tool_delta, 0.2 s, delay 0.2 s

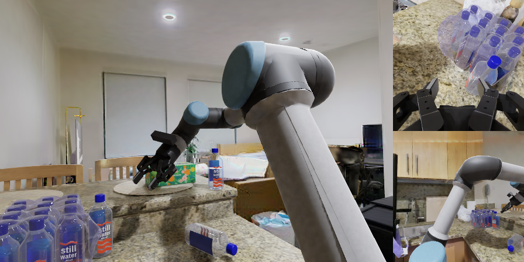R -170 146 727, -53 65 -55, -82 -20 54, 60. Camera 357, 0 -2 100, 100 2 0

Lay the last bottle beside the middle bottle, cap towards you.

R501576532495521533501
